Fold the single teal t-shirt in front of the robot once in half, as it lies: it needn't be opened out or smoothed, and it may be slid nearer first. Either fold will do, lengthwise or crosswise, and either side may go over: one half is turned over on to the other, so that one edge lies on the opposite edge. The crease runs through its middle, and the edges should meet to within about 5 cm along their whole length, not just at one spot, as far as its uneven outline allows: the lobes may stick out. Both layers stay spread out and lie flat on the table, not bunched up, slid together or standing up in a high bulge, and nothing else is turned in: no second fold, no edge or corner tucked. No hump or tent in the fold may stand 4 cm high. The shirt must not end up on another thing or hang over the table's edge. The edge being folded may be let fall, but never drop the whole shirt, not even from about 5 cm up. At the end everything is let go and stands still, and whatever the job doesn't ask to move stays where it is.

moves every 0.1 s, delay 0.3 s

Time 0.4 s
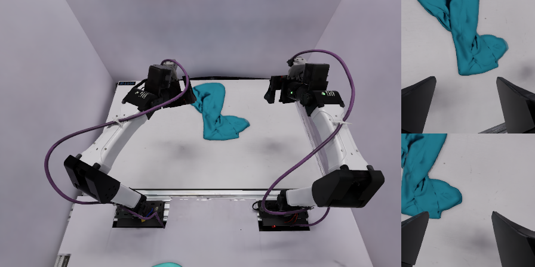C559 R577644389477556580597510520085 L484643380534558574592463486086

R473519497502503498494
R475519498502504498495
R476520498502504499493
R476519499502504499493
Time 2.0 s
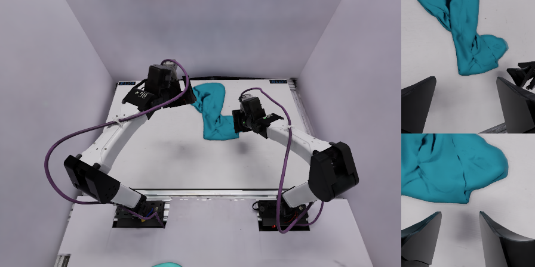C559 R547687377485575564598502521053 L484643380534558574592463486086

R495511505501502500500
R496510505
R497511505501502500500
R497512504
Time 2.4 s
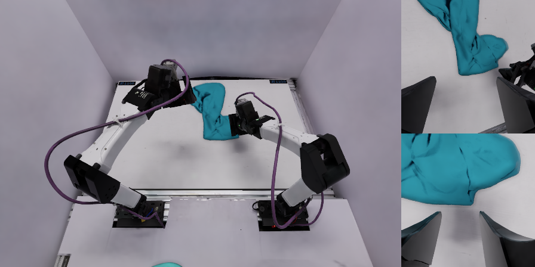C559 R545694377487578561598501520053 L484643380534558574592463486086

R497511504500502499500
R497509504
R497509504500502499500
R498506505
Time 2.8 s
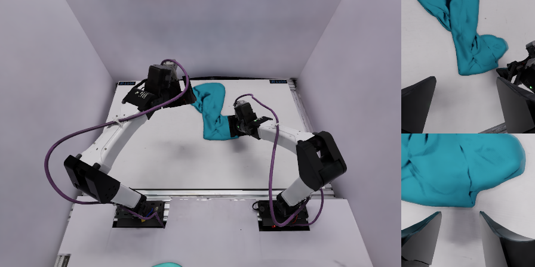C559 R544698377487579559598501520053 L484643380534558574592463486086

R498503505
R498500505
R497498506503501501500
R498498505
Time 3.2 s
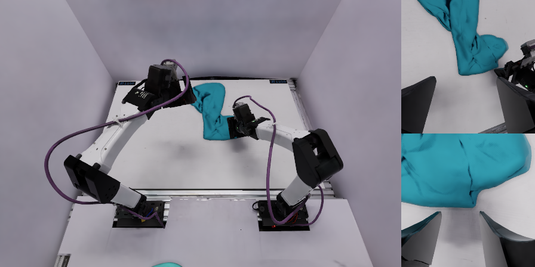C559 R544701377488581557598500520053 L484643380534558574592463486086

R498499504
R499500503
hold
hold
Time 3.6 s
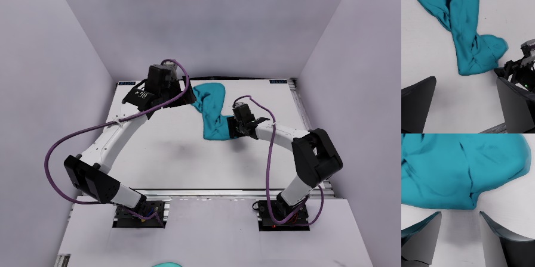C559 R544701377488580559598500519053 L484643380534558574592463486086

hold
hold
hold
R500506498
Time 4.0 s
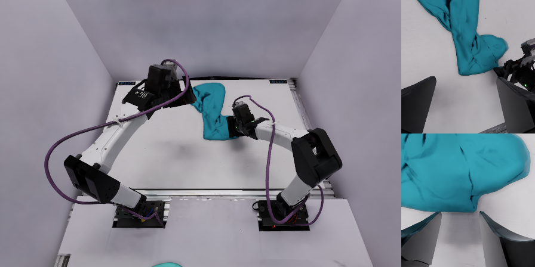C559 R544701378488579560598500519053 L484643380534558574592463486086

R500510497
R500515497
R499516499
R499515501
R498512503
R498508503
